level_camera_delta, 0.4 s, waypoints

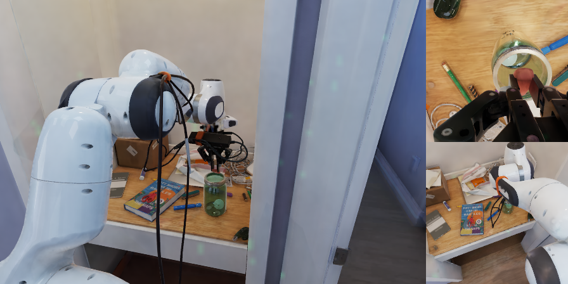R 9 542 899, 4 100 0, -95 4 31, 20. Camera 761, 0 43 90, 100 0 0

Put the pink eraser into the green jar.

R497560516500497505481
